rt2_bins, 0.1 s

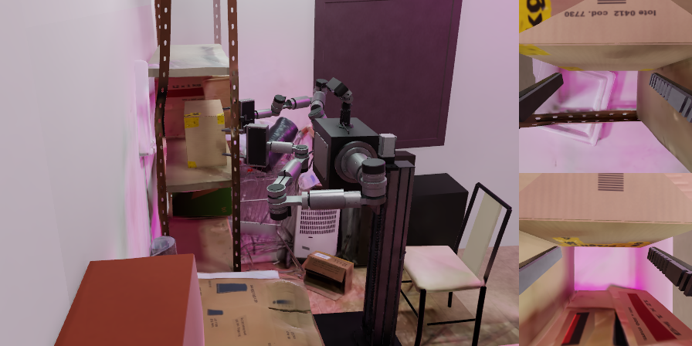R 466 -427 496, 90 44 0, 0 0 100, 91. L 462 -55 495, 92 -38 0, 0 0 -100, 92. Camera 527 1773 1033, -10 -93 -34, -99 11 0

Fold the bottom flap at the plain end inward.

1 128 128 128 128 128 128 1 128 128 128 128 128 128 1
